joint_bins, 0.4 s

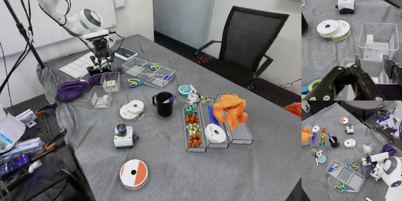R joints 33 45 -7 -91 -30 88 -23, 508 92 140, -31 -79 -53, -89 43 -12, 42. Camera 269 -715 621, 40 62 -68, 81 -58 -5

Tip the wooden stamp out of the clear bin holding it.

129 129 131 131 135 127 134 120
